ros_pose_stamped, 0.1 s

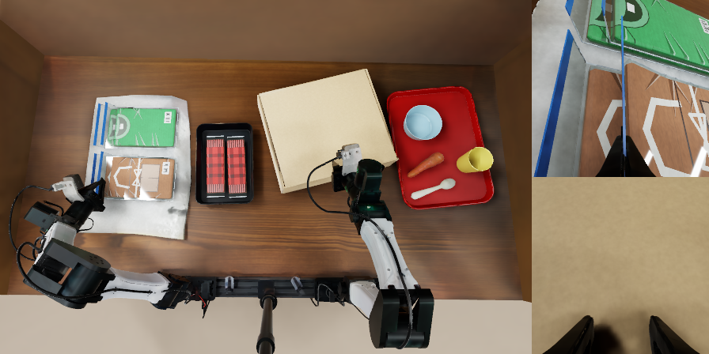R 375 -221 115, 69 17 -70, 24 -97 0, 36. L 317 518 62, 84 -22 -50, -2 -92 39, 1. Camera 154 0 1056, 18 0 -98, 1 -100 0
right_pose: {position: {x: 0.3753, y: -0.2207, z: 0.1154}, orientation: {x: -0.916, y: -0.111, z: -0.383, w: 0.048}}
right_gripper: {position: 0.0356}
left_pose: {position: {x: 0.3167, y: 0.5183, z: 0.0618}, orientation: {x: 0.861, y: 0.088, z: 0.468, w: 0.178}}
left_gripper: {position: 0.0011}

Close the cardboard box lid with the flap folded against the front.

right_pose: {position: {x: 0.3675, y: -0.2226, z: 0.0982}, orientation: {x: -0.919, y: -0.122, z: -0.372, w: 0.054}}
right_gripper: {position: 0.0355}
left_gripper: {position: 0.0000}
